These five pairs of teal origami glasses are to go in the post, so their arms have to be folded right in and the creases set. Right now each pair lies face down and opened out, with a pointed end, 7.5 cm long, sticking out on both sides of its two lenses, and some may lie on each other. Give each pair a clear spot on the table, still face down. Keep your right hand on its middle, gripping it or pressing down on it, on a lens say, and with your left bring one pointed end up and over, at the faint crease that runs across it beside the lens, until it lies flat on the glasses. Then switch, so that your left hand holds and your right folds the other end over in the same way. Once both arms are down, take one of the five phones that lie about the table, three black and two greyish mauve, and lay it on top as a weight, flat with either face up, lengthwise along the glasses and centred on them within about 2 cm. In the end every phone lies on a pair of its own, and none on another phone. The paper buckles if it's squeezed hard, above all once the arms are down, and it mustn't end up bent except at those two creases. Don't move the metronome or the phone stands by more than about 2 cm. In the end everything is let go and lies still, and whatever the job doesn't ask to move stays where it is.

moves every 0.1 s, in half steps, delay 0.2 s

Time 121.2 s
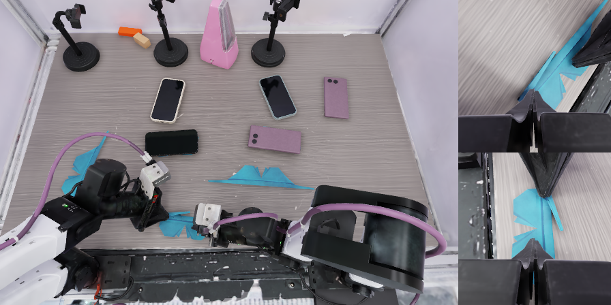C568 R481675268407532515516499599000 L468674278571568519557460429000

R504508498 L495492530518492500500
R504508496 L499464534529492495500
R502508496 L505468513527492495500
R502508496 L515476489520492496500
R504508496 L514514457502490504500
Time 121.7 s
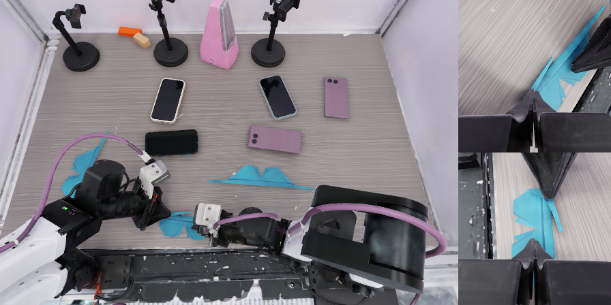C568 R481675268407532515516499599000 L469670280574562525555464425000

R504508498 L509540445489486513500
R502508496 L497542472486482517500
R502508496 L488536499490478517500
R502508496 L484524521495476514500
R504508498 L484522523497480512500
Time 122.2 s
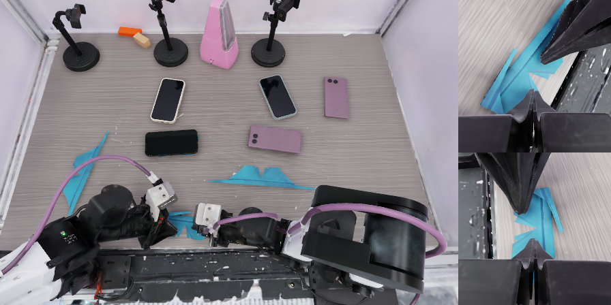C568 R481675268407532515516499599000 L473673268575564519552463423000

R504508498 L486516523499484510500
R502508496 L482522518499486512500
R486482501501498506500 L484516521503486510500
R469456505504498516500 L484512521505486511500
R467450509504498518500 L484512521505486511500
